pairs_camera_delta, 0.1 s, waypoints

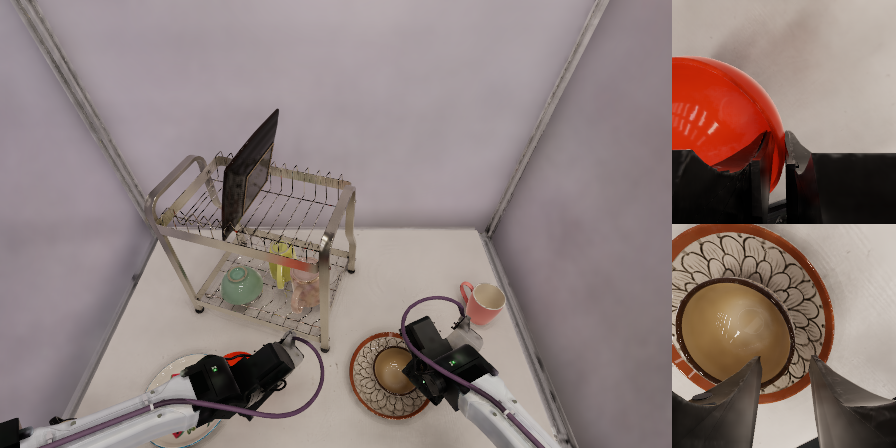R 187 337 733, 20 32 93, 71 61 -36, 33. L -181 362 724, 5 32 95, 70 66 -26, 7. Camera 877, 0 -69 -72

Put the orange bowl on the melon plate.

R: position x=+0 y=+0 z=+0 rotation rx=+0.1 ry=-0.7 rz=+0.2 grip=-1 | L: position x=-71 y=-4 z=-14 rotation rx=+1.5 ry=-2.3 rz=-0.7 grip=-7
